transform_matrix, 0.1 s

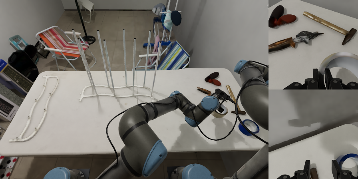R 415 -897 190, -22 -36 -91, -93 36 9, 39. L 428 -590 138, 41 -60 -69, -83 -56 0, 15. Camera -60 -19 927, 62 -2 -78, -2 -100 1
right matrix: -0.294 -0.929 -0.223 0.415 -0.861 0.359 -0.360 -0.897 0.414 0.086 -0.906 0.190; gripper: 0.039
left matrix: 0.387 -0.828 0.406 0.428 -0.569 -0.561 -0.601 -0.590 0.725 0.002 -0.688 0.138; gripper: 0.015

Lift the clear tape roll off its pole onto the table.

right matrix: -0.295 -0.929 -0.224 0.414 -0.861 0.360 -0.358 -0.896 0.414 0.088 -0.906 0.190; gripper: 0.040
left matrix: 0.386 -0.828 0.406 0.417 -0.569 -0.560 -0.602 -0.647 0.726 0.001 -0.688 0.097; gripper: 0.000
